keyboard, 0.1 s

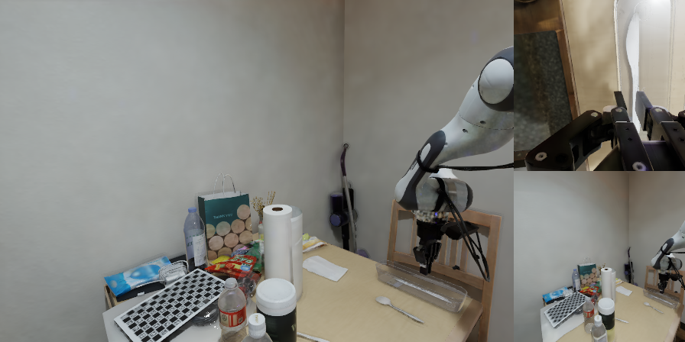R 538 467 765, -5 100 -3, -85 -6 -52, 18. Camera 539, -1 15 99, 100 4 0

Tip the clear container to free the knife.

> a1 r1 s3 e1
